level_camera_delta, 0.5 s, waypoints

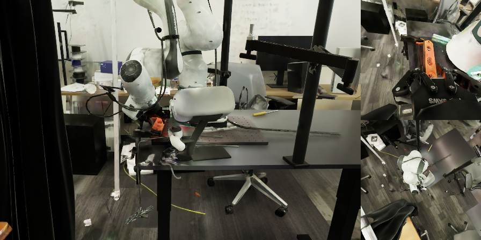R -91 373 1089, 16 70 70, 99 -15 -7, 45. Camera 435, 0 32 95, 100 0 0

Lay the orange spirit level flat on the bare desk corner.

R509505502501501514516
